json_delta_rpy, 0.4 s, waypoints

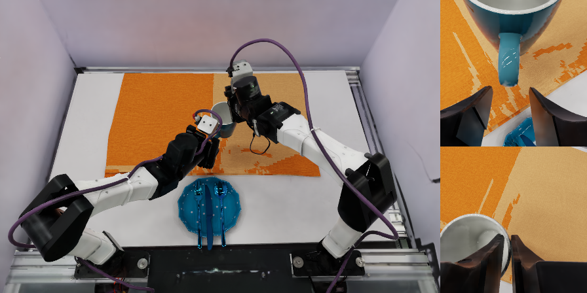R 404 -45 222, 79 28 -55, 34 -94 1, 8. L 317 29 146, 78 -49 -39, -53 -85 1, 44. Camera -168 11 964, 51 -1 -86, -1 -100 1

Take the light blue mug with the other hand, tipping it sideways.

{"right": {"position": {"x": -0.1, "y": -0.1, "z": -0.2}, "rotation": {"roll": 0.0, "pitch": 0.1, "yaw": 0.0}, "grip": 0.00}, "left": {"position": {"x": 18.1, "y": -12.0, "z": 12.9}, "rotation": {"roll": -1.4, "pitch": -3.1, "yaw": -0.7}}}
